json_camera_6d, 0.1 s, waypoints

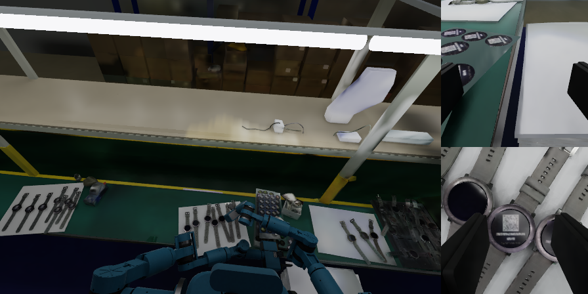R 64 415 1292, -27 41 87, 77 -44 45, 41. L 378 619 1170, 96 20 21, 0 72 -70, 72. Camera 1272, 3 -70 -71
{"right": {"position": [0.064, 0.415, 1.292], "rotation": [-0.572, -0.796, 0.200, 0.774, -0.442, 0.454], "gripper": 0.041}, "left": {"position": [0.378, 0.619, 1.170], "rotation": [0.295, -0.667, -0.684, 0.005, 0.717, -0.697], "gripper": 0.072}}

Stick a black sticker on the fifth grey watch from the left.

{"right": {"position": [0.110, 0.412, 1.285], "rotation": [-0.561, -0.801, 0.209, 0.782, -0.431, 0.450], "gripper": 0.040}, "left": {"position": [0.378, 0.619, 1.170], "rotation": [0.307, -0.668, -0.678, 0.004, 0.713, -0.701], "gripper": 0.072}}
